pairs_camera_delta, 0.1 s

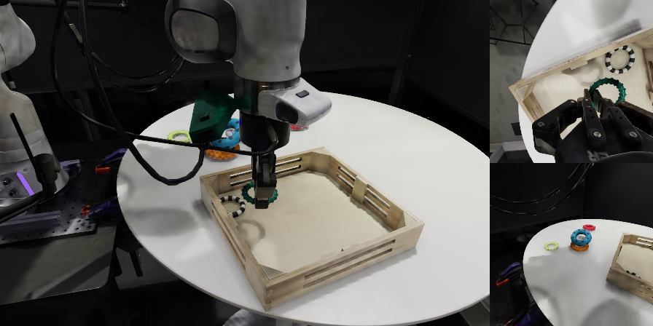R 27 61 557, -2 84 54, -3 -54 84, 12. Camera 434, 1 -84 -54

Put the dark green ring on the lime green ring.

position x=-30 y=-32 z=+31 rotation rx=+0.3 ry=+0.1 rz=-0.2 grip=-12
